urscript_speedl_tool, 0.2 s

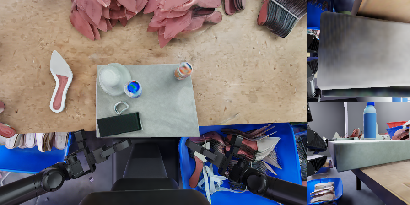R 183 736 -160, -88 12 45, 11 99 -6, 11. L -73 739 -153, 93 7 37, 6 -100 3, 8. Camera 767, 5 100 2, 100 -5 0

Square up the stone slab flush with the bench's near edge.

speedl(in_tool([0.021, -0.002, 0.009, 0.00, 0.00, 0.00]), a=5) # right
rq_move(224) # right
speedl(in_tool([0.021, 0.002, 0.006, 0.00, 0.00, 0.00]), a=5) # left
rq_move(235) # left
